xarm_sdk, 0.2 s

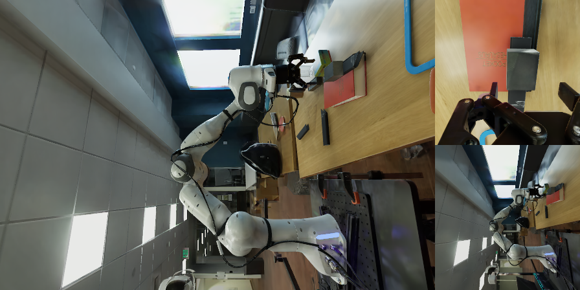R 626 -33 156, 3 -2 -100, 99 -13 3, 88. Camera 193 -828 516, 18 98 4, 0 4 -100
arm.set_servo_cartesian([625.7, -33.1, 156.5, 178.2, 1.1, 82.4])
arm.set_gripper_position(849)

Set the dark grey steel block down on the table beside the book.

arm.set_servo_cartesian([632.8, -31.4, 123.7, 179.3, -0.1, 82.4])
arm.set_gripper_position(850)
